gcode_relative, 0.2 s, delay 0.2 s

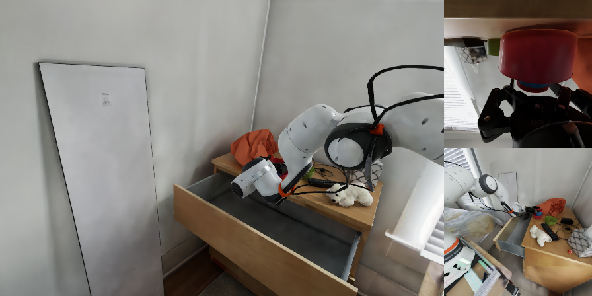R 733 -263 99, 18 -98 10, 98 18 0, 88. Camera 160 602 504, 71 -61 -35, -63 -78 7

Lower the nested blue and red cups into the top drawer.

G91 G1 X0.0 Y0.0 Z0.0 A0.0 B0.0 C0.0 S88.0
